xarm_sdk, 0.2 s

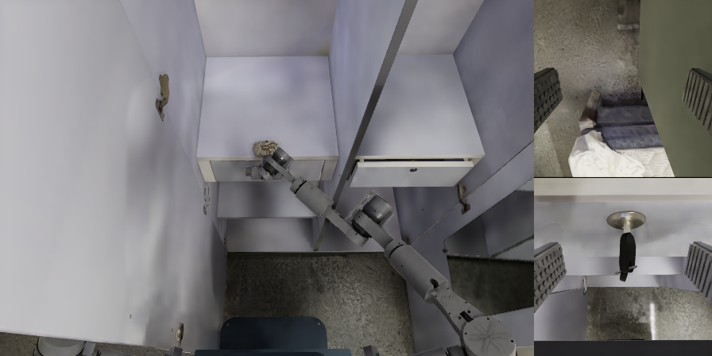R 640 13 -53, 50 0 -86, 0 -100 0, 81. L 376 421 14, 1 -2 -100, -4 -100 2, 81. Camera 11 -1 1111, 46 1 -89, 0 -100 -1
right.set_servo_cartesian([640.1, 13.2, -53.5, 179.8, -30.3, -0.1])
right.set_gripper_position(850)
left.set_servo_cartesian([375.8, 420.5, 14.4, 178.9, -0.3, -2.0])
left.set_gripper_position(850)

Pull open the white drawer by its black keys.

right.set_servo_cartesian([639.4, 13.2, -52.5, 179.9, -30.4, 0.0])
right.set_gripper_position(430)
left.set_servo_cartesian([376.0, 420.4, 14.6, 178.8, -0.4, -2.0])
